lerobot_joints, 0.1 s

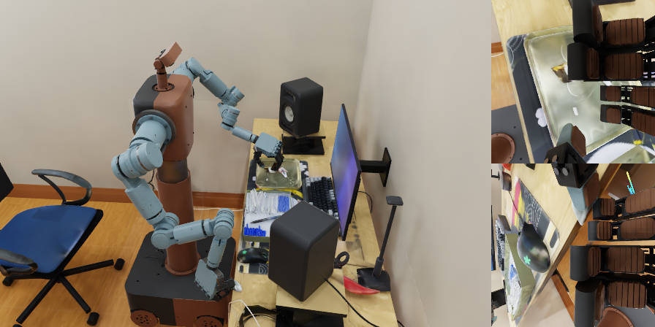R joints 119 -83 84 81 2 -124 -45, 331 -503 -12, 72 59 -37, 54 -14 83, 5, tips -68 -83 96, -69 -98 103, -44 -101 96, -14 -82 62, 5 -92 53. L joints -126 -71 -24 110 22 -68 125, 426 158 80, -21 11 -97, 97 16 -20, 36, tips -73 78 105, -75 123 111, -52 133 110, -12 82 60, 8 92 54. Camera 495 -1561 1272, -9 82 -56, 99 10 0
{"right_j1.pos": 118.7, "right_j2.pos": -82.8, "right_j3.pos": 83.6, "right_j4.pos": 81.3, "right_j5.pos": 1.8, "right_j6.pos": -124.3, "right_j7.pos": -45.5, "right_grip.pos": 3, "right_thumb_x.pos": -68.1, "right_thumb_y.pos": -82.9, "right_thumb_z.pos": 96.3, "right_index_x.pos": -68.7, "right_index_y.pos": -98.3, "right_index_z.pos": 103.2, "right_middle_x.pos": -43.6, "right_middle_y.pos": -100.8, "right_middle_z.pos": 95.9, "right_ring_x.pos": -14.1, "right_ring_y.pos": -81.9, "right_ring_z.pos": 62.4, "right_little_x.pos": 5.4, "right_little_y.pos": -92.0, "right_little_z.pos": 53.1, "left_j1.pos": -126.3, "left_j2.pos": -71.1, "left_j3.pos": -23.9, "left_j4.pos": 109.6, "left_j5.pos": 21.8, "left_j6.pos": -68.5, "left_j7.pos": 125.2, "left_grip.pos": 24, "left_thumb_x.pos": -72.7, "left_thumb_y.pos": 77.7, "left_thumb_z.pos": 104.7, "left_index_x.pos": -75.2, "left_index_y.pos": 122.5, "left_index_z.pos": 111.2, "left_middle_x.pos": -52.0, "left_middle_y.pos": 133.0, "left_middle_z.pos": 110.0, "left_ring_x.pos": -12.1, "left_ring_y.pos": 82.0, "left_ring_z.pos": 60.2, "left_little_x.pos": 8.2, "left_little_y.pos": 92.2, "left_little_z.pos": 54.1}

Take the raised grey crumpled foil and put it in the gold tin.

{"right_j1.pos": 118.7, "right_j2.pos": -82.8, "right_j3.pos": 83.6, "right_j4.pos": 81.3, "right_j5.pos": 1.8, "right_j6.pos": -124.3, "right_j7.pos": -45.5, "right_grip.pos": 2, "right_thumb_x.pos": -68.1, "right_thumb_y.pos": -82.9, "right_thumb_z.pos": 96.3, "right_index_x.pos": -68.8, "right_index_y.pos": -98.7, "right_index_z.pos": 103.5, "right_middle_x.pos": -43.6, "right_middle_y.pos": -100.8, "right_middle_z.pos": 95.9, "right_ring_x.pos": -14.1, "right_ring_y.pos": -81.6, "right_ring_z.pos": 61.7, "right_little_x.pos": 5.4, "right_little_y.pos": -91.9, "right_little_z.pos": 52.7, "left_j1.pos": -126.0, "left_j2.pos": -71.1, "left_j3.pos": -23.8, "left_j4.pos": 109.6, "left_j5.pos": 21.8, "left_j6.pos": -68.5, "left_j7.pos": 125.1, "left_grip.pos": 26, "left_thumb_x.pos": -72.5, "left_thumb_y.pos": 78.3, "left_thumb_z.pos": 104.2, "left_index_x.pos": -75.0, "left_index_y.pos": 122.1, "left_index_z.pos": 111.1, "left_middle_x.pos": -51.9, "left_middle_y.pos": 132.6, "left_middle_z.pos": 109.9, "left_ring_x.pos": -12.1, "left_ring_y.pos": 82.1, "left_ring_z.pos": 60.4, "left_little_x.pos": 8.2, "left_little_y.pos": 92.1, "left_little_z.pos": 53.8}
